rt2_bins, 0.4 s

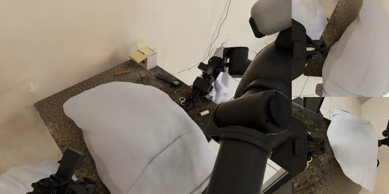R 286 19 49, -2 74 -67, 100 2 -1, 0. L 270 541 52, 21 -54 -82, -93 -36 0, 0. Camera -51 574 746, 54 -46 -70, -65 -76 0

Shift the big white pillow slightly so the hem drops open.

0 132 128 128 127 127 126 255 132 129 127 128 128 128 254
